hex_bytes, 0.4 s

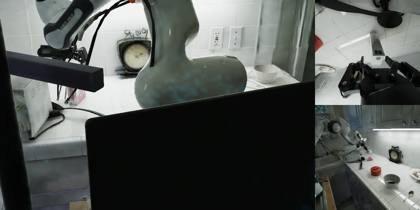R -336 490 1399, 11 89 45, -98 2 20, 77. Camera 648, 0 43 90, 100 0 0

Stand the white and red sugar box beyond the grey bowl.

8007FD86C7FB80A7F5131
